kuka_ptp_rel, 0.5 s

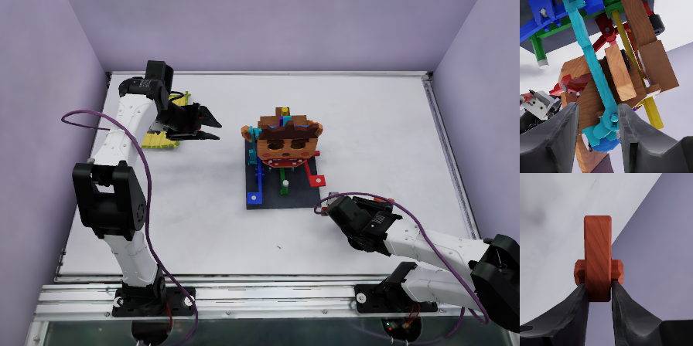R joints 44 65 23 -28 54 -37, 218 -300 75, 71 -43 -56, 57 -11 81, 15. L joints -6 104 96 -64 29 -87, 387 155 194, 21 -51 -84, 94 -13 31, 29. Camera -164 54 954, 49 -2 -87, -2 -100 1

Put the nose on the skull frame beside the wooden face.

R: PTP_REL {A1 19.64, A2 -2.86, A3 18.90, A4 -33.72, A5 10.37, A6 18.10}
R: GRIP(0.0)
